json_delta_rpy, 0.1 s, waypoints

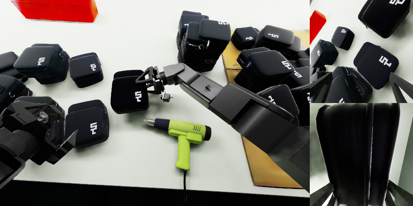R 565 86 82, -19 95 -25, -6 24 97, 66. L 351 273 218, 77 -4 -64, -50 -67 -55, 95. Base. Camera 218 26 547, 50 0 -87, 1 -100 0

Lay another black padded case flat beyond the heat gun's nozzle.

{"right": {"position": {"x": 1.0, "y": -0.8, "z": -1.4}, "rotation": {"roll": 0.3, "pitch": -0.6, "yaw": -0.5}, "grip": 0.42}, "left": {"position": {"x": 0.2, "y": 1.1, "z": 0.0}, "rotation": {"roll": 0.5, "pitch": -0.5, "yaw": -0.1}, "grip": 0.96}}
